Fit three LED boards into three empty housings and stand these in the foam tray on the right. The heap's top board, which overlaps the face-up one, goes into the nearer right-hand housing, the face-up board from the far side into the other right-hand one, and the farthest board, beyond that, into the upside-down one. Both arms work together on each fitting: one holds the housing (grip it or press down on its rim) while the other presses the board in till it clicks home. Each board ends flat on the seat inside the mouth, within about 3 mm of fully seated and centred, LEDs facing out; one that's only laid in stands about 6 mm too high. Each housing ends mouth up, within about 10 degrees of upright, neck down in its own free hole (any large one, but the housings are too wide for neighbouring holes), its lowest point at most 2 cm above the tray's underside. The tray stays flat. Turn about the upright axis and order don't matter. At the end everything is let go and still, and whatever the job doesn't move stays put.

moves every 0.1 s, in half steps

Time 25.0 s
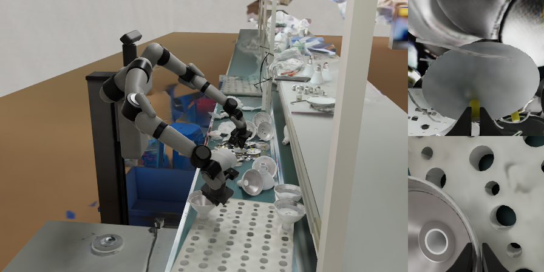C521 R515692590500587550580530448007e444600594 L554708773508597521417495555005e479606779

L493414503
L492410512504496499496
L493444516504496500496
L498476511
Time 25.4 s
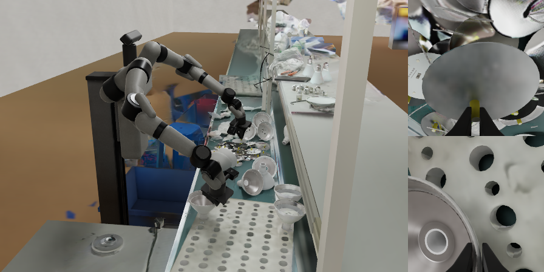C521 R515692590500587550580530448007e444600594 L553695773510597522417496555005e476597784

L497492510
L497496508
L496496506
L497496508
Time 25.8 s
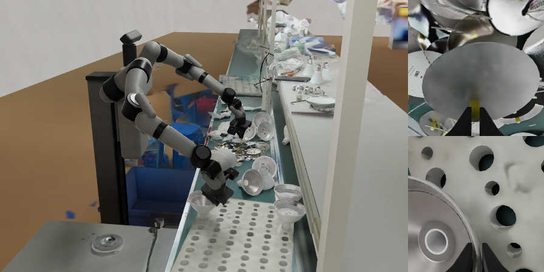C521 R515692590500587550580530448007e444600594 L553695773509597522416495555005e476597784

L497496503
hold
hold
L501498504
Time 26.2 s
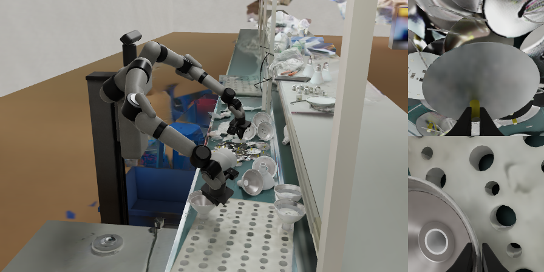C521 R515692590500587550580530448007e444600594 L552696773508597523416494554005e475597784

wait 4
R500508500 L493488471487500501496
R500514500 L487476443477502500496
R500518500 L490472435474504499496
R499520498 L490472435474504499496
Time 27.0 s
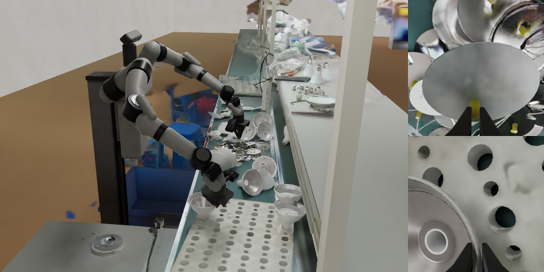C521 R515695590500587550580530448007e445601594 L549692764506599509416500554005e474595785

R499520498 L487474434474504499496
R499518498 L491472433473504497496
R499512498498500501514 L491472433473504497496
R500504500498500501513 L489472433471504498496
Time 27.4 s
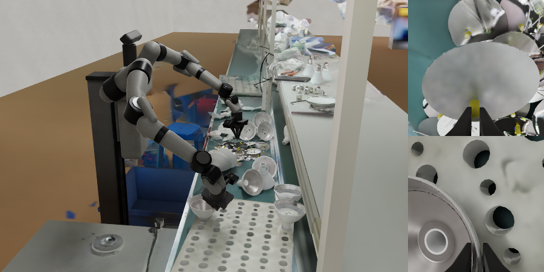C521 R515697590500587550580530448013e445603595 L546687750505599491417509555005e472593787

R499502498498500501511 L490474435474504499496
L490476435474502499496
L488478430471504498496
L489478432471504498496
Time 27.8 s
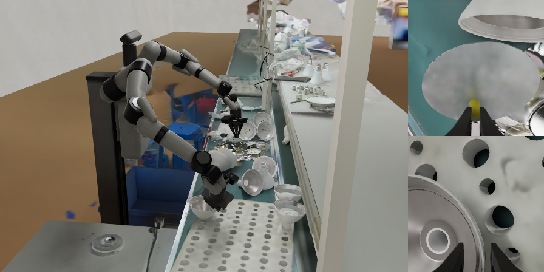C521 R515697589500587550580530448019e445603595 L544682737505596473418520554005e471592788

R500482489 L485482433472502500496
R500460477 L484482431472502500496
R500450472 L485482433474504499496
R501446487507502497500 L485482433472504500496
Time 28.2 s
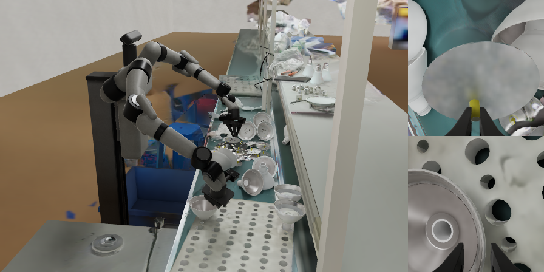C521 R515692587499587550580530449019e445600594 L540678725504590456419528551005e470593788

R500446511515504494500 L485480427470504501496
R497452520516502496500 L484482431473504502496
R497456531519502495500 L485482427472504500496
R496458545526502494500 L486480424470502499496
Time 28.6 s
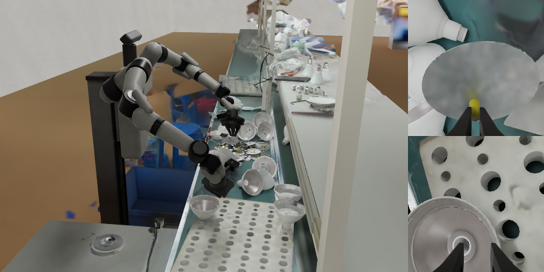C521 R516682593505579561581533451019e441596593 L537674712502580441420536547005e471597788

R494466545524502495500 L483482427472502500496
R493468543522502496540 L483482427472504500496
R491468549524504495540 L484480425468504501496
R493470543524504495540 L483482429470504501496
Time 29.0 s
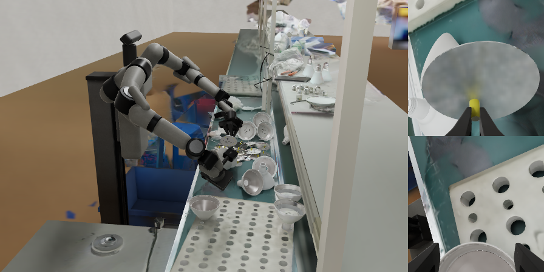C521 R516675603509567573581537455058e438593592 L534671699499568427420544541005e473602787

R494474539522504496538 L483486429473502502496
R493474543524502495526 L484484425470502501496
R493476543522502496511 L483480427470504501496
R492478542522502496500 L481484428470504501496
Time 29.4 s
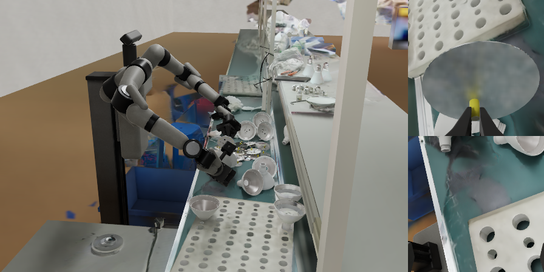C521 R516669612513555583582541460089e436592592 L530668685497554416421550535005e475609783

R494476541522504496500 L485484429470502501496
R495478538520504497500 L487486432473502502496
R495480538519504495500 L484486431471502503496
R496478540521504494500 L485484429468500501496
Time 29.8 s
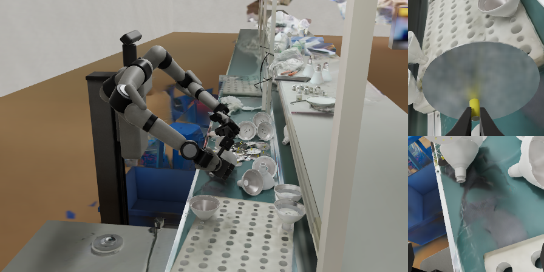C521 R516664621517541590583543465089e435591591 L528665672494537407420554526006e476617778

R495482536520502497500 L483488434472502500496
R494484534520502497500 L482490432472502500496
R495482536520504497500 L487488434472502500496
R494486534518504497500 L484490436474502499496
